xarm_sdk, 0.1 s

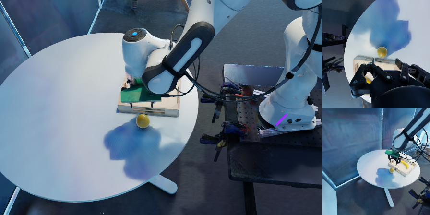R 558 63 136, 0 0 -100, 99 14 0, 73. Camera 416 628 906, 7 -59 -80, -99 -11 0
arm.set_servo_cartesian([558.2, 62.6, 136.4, 179.8, -0.1, 98.0])
arm.set_gripper_position(739)

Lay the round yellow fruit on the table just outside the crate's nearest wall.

finish()
